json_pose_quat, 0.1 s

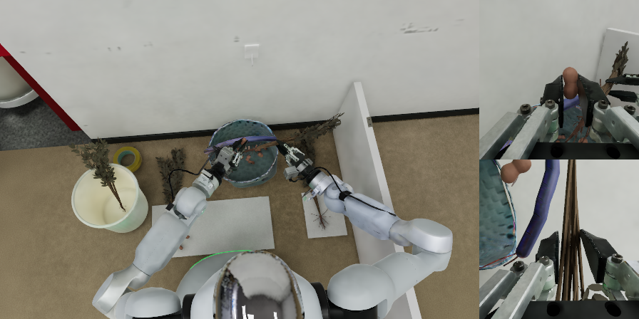R 570 -155 377, 80 60 -2, 13 -14 98, 21. L 554 -24 458, 75 -63 -18, -65 -76 -3, 14. Camera 22 17 1636, 37 -2 -93, -9 -100 -2
{"right": {"position": [0.570, -0.155, 0.377], "rotation": [0.249, 0.379, 0.607, 0.653], "gripper": 0.021}, "left": {"position": [0.554, -0.024, 0.458], "rotation": [0.211, 0.718, -0.272, 0.605], "gripper": 0.014}}

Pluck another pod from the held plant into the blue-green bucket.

{"right": {"position": [0.571, -0.156, 0.377], "rotation": [0.250, 0.379, 0.605, 0.654], "gripper": 0.000}, "left": {"position": [0.550, 0.030, 0.425], "rotation": [0.212, 0.717, -0.272, 0.605], "gripper": 0.000}}
